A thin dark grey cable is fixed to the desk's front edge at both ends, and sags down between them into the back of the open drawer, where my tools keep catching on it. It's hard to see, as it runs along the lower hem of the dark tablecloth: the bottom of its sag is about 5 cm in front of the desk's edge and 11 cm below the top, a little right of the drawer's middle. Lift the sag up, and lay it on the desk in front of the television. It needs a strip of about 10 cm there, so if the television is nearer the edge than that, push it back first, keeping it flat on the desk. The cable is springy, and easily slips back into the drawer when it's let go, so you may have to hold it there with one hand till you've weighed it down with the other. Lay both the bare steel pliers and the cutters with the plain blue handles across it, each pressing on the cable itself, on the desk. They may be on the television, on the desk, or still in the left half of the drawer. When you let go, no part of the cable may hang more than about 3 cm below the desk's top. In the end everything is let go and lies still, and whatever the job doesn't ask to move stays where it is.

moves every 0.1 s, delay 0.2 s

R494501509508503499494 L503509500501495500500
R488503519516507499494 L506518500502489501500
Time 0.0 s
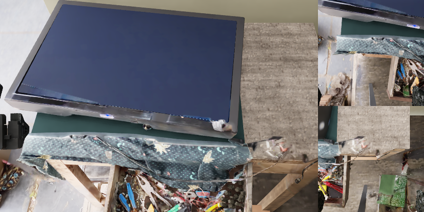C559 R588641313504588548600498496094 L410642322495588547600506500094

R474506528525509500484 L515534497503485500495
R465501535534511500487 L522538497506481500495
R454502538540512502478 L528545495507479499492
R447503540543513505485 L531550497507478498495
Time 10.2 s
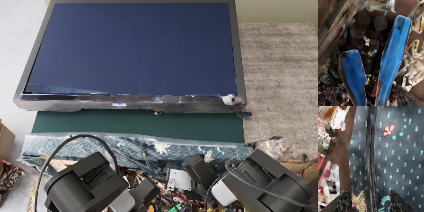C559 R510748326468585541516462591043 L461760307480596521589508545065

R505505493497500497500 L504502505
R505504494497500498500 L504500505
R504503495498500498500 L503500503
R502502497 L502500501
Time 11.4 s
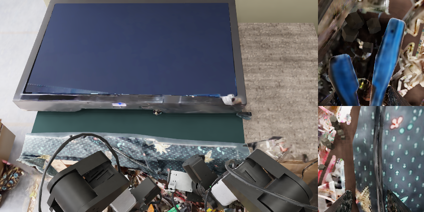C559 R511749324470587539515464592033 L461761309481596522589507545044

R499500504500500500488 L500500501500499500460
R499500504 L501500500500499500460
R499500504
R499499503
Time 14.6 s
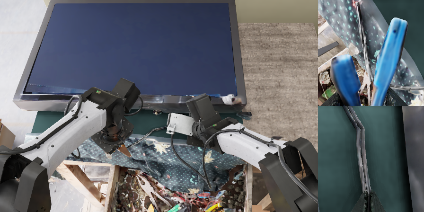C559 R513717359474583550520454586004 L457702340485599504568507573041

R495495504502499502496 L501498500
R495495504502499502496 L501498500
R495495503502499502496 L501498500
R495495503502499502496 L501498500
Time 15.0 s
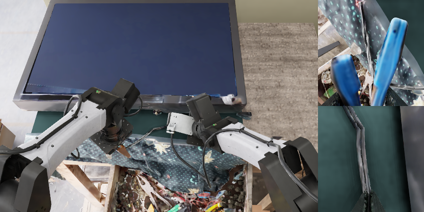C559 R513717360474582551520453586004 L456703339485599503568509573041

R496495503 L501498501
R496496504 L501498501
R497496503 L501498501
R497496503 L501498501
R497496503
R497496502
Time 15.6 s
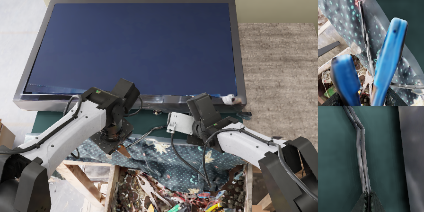C559 R513717360474582551520453586004 L457702339485599503568509573041

R497496502
R497496502
R497496502
R497496502
R497496502501499501514
R497496502501499501514
R498478495501501500513
R509470480497504496500
R519474457493507494506
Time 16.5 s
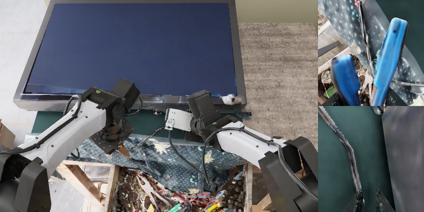C559 R509713364469577555521449584017 L457702339485599503568508573041

R526472443493510493505
R533485427492516496517
R538505417491521497515
R538525412488528500518 L513501501500493501490
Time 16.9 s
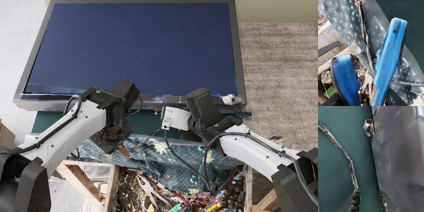C559 R506701357465574558522447582026 L457702339485599503568508573041

R533531415489533502510 L526503502499487502490
R521541422488541504506 L541509508499481503490
R513551427487547505500 L551522508495479505490
R497552444488546504500 L542536508493483506490
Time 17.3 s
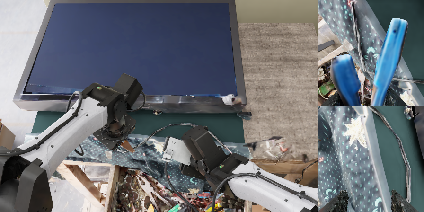C559 R507706330469578555535456583046 L462698342487599507564503577041

R488554459489543502500 L530539510493487506490
R482554479491537497500 L511537507494491505490
R476546494494532494500 L502534507495494503490
R484543501495526492500 L496528501495496503490
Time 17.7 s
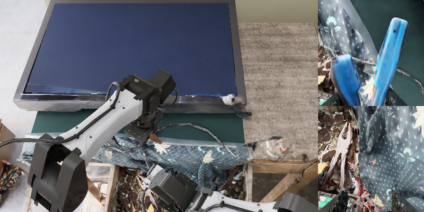C559 R493720312475582551561472574046 L479703348488599505555503584041

R496545501495520489500 L496524499495497503490
R514549504496515486500 L497522500496497503490
R521552510498510486500 L496521499496497503490
R528548507498508486500 L495522498495497503490
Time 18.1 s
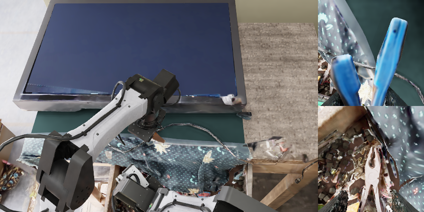C559 R473731314477583550574482565046 L480705349487599504553504585041

R529543505498507487500 L495522497495497503490
R529527504498506489500 L495519497496497503490
R528516504499506490500 L496512498497498502490
R530511502499506490500 L498504499
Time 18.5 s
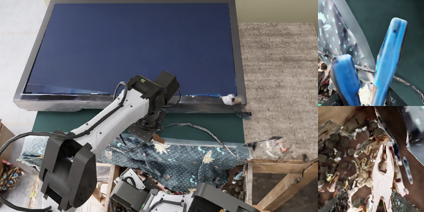C559 R471743315480585548574481564046 L479709349486599502552506585041

R531511500499506489500
R532512499498506488500
R532512498498506488500
R532512498498506488500
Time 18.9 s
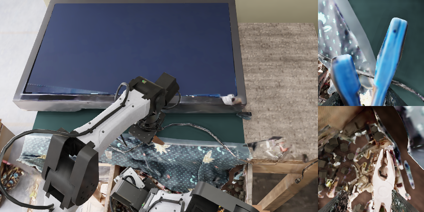C559 R470744317479585549575482564046 L479711349485599500551508586041

R530511497498505488500
R527511495498504489500
R522510494498502491500
R517508494499501493500
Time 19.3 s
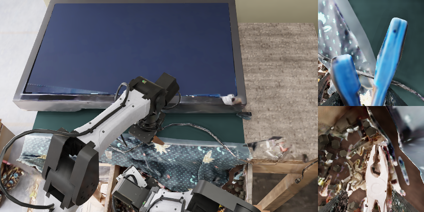C559 R473744317483585549576480561046 L479711349485599500551508586041

R512506495499500495500
R506504497499500497500
R501501498
R499500499
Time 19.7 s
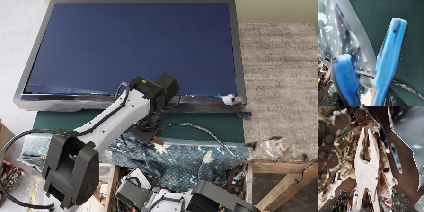C559 R478746316490587549576475560046 L478711349484599500550508586041

R498499500
R497499500
R497499500
R497499500
R497499500
R497499500
R497499500
R498499501
R498499501
R498499501
R493507503 L505504500502498503490
R489515505500499502500 L510508500504496507490
R489519506 L515511500505496508490
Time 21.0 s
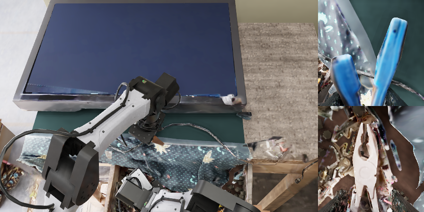C559 R479747316491587548576475560046 L479711349484599500550508586041

R490517507500499503500 L517512498504498508490
R491511508501499503500 L514513495502500505490
R491508510502500504500 L507513495501500503490
R492504509501500503500 L500511496
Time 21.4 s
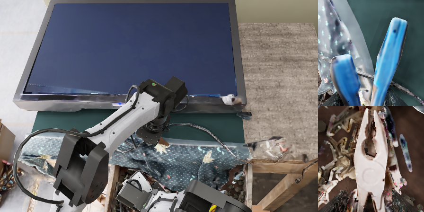C559 R479754316493588547575474560046 L483715350481598501548509587041

R493501507501499503500 L499511496501500503490
R494498507 L499510497501500503516
R495497507 L501507500502500502516
R495497507 L501507500502500502515
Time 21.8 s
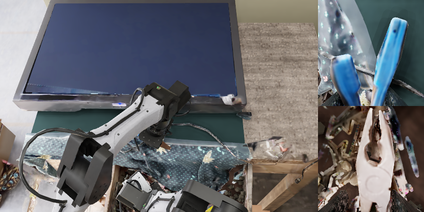C559 R478757317492588547576474560046 L483717348479598499548511587041

R495497507 L501507500
R495497506 L501485498503500501500
R496497506 L501462496504500501500
R497497505 L493451493504503501500
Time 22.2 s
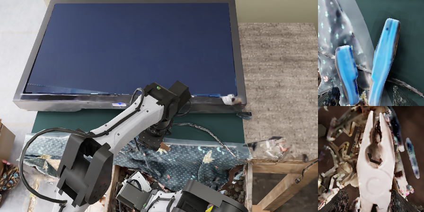C559 R478756317491588547576475560046 L483717348479598499548511587056

R498497505 L484441491504507502500
R499498504 L474439493509520503500
R499498504 L466441497514532505500
R499498504 L459447496515538506505
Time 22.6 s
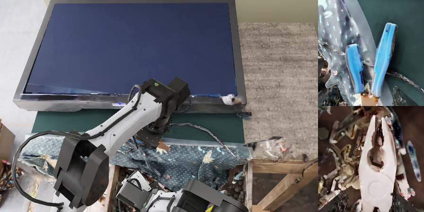C559 R477756317490588547575476561046 L481710347479598501549510586056

R499498504 L458450502517539504505
R499498504 L456453502517539503505
R499498504 L455454499517539503500
R499498504 L457454495516542502500
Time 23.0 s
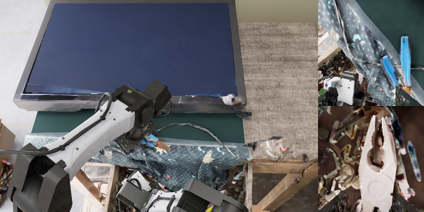C559 R477756317490588547575476561046 L470699341476596511571510570060

R499498504 L460454493516544501500
R499498504 L459455491516545502505
R499498504 L460457489515545502505
R499498504 L464461491515540501500
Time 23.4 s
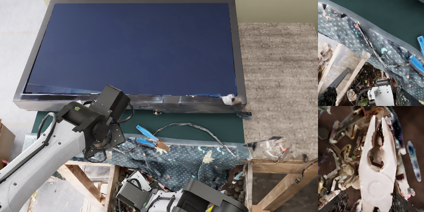C559 R477756317490588547575476561046 L450687334481594528593508537064

R499498504 L469464494515535501500
R499498504 L478476495511525500500
R499498504 L484485496506516501500
R499498504 L496491499504511500500
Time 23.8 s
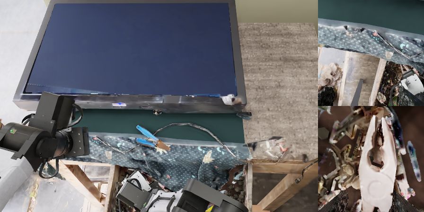C559 R477756317490588547575476561046 L433677329489591539599508509067

R499498504 L502493500504508499500
R499498504 L505492500504506498500
R499498504 L504492501505505498500
R499498504 L504492501505504497500
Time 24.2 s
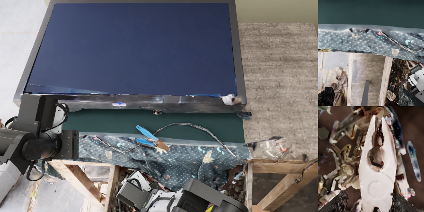C559 R477756317490588547575476561046 L430676328491591540600510500067

R499498504 L504492502505503497500
R499498504 L503492502505502498500
R499498504 L503493502505501498500
R499498504 L502496503504501499500
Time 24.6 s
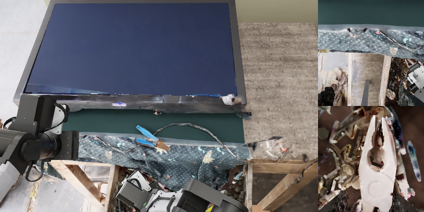C559 R477756317490588547575476561046 L430675328493591541600509498067

R499498504 L501498504503500499500
R499498504 L501498505
R499498504 L501498505
R499498504 L500499503
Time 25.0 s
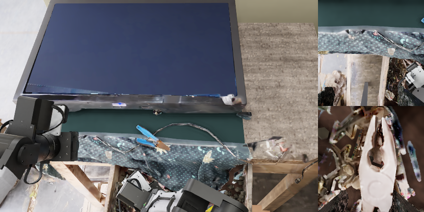C559 R477756317490588547575476561046 L431674327495590543600508497067

R499498504
R499498504
R499498504
R499498504
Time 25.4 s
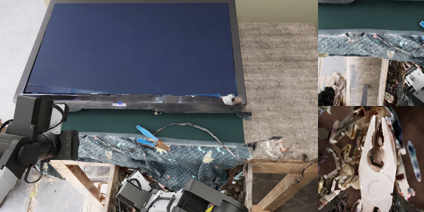C559 R477756317490588547575476561046 L431674328495589544600507497067

R499498504502501500460
R499498504502501500460
R495499500500500502469
R495499499500499502469
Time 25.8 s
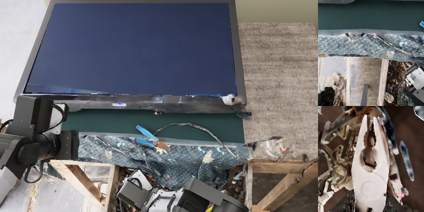C559 R479756318492587548576474560032 L431674328495589544600507497067

R495499499500499502469
R495499499
R495499499
R495499499
R495499499
R495499499
R494499499
R498483498499499501490
R502467497498499500490
R504451496
R506436494498500499490
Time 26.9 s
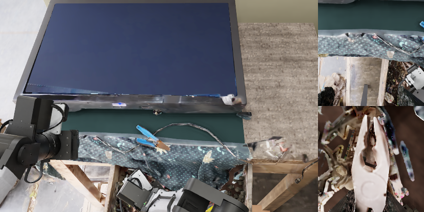C559 R479756318492587548576474560032 L431674328495589544600507497067

R514423487500507499490
R522421476500512499490
R500500500500500500490
R500500500500500500490
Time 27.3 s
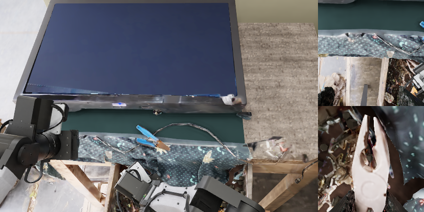C559 R478740320491587548578476558032 L431674328495589544600507497067

R499512498
R504498491
R499492491
R499492491
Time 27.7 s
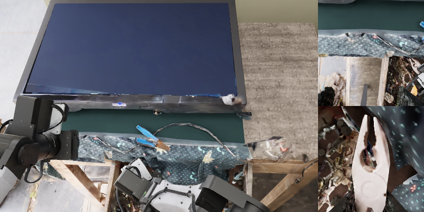C559 R479739321491586549579476556032 L431674328495589544600507497067

R499492491
R500492491
R501492493
R500492494
R498493495
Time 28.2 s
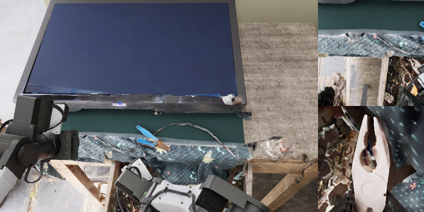C559 R479739321492587549579476556032 L431674328495589544600507497067

R497495496
R499499497
R501502498
R501502499
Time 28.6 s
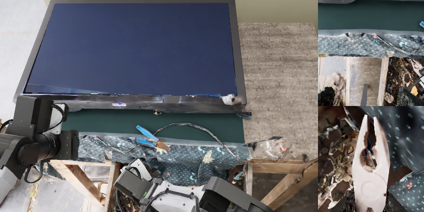C559 R479737320491586549579476557032 L431674328495589544600507497067

R501502499
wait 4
R507484494500502499490
R514467487501503497490
R530448487501516501490
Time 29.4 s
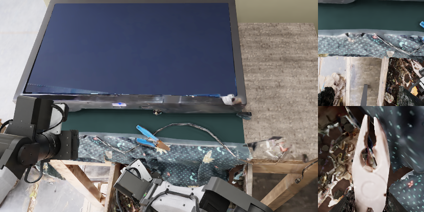C559 R479737319491587549578476557032 L431674328495589544600507497067

R541435493502530505490
R552434504502540510490
R560439511502545511490
R562456519500548513490
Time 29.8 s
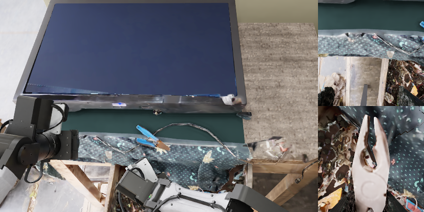C559 R484724315493587548583479551032 L431674328495589544600507497067

R559469525500551514490
R554481529499551516490
R550487531498551517490
R551493534497551517490
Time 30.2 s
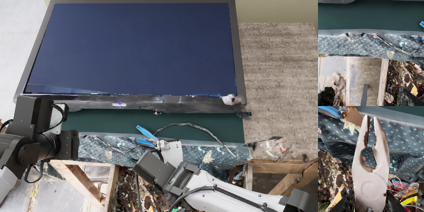C559 R500704320500587550600497505032 L431674328495589544600507497067

R551497536497551517490
R550500536496551517490
R548501537496550517490
R542501538497547516490
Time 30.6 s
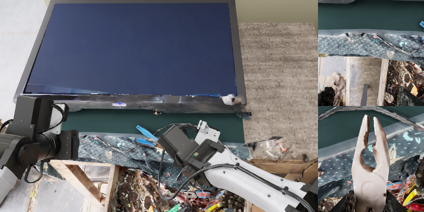C559 R517703330510589545589512456032 L431674328495589544600507497067

R538504538497544515490
R531514535496534511490
R527522533496525508490
R518527527497514504490
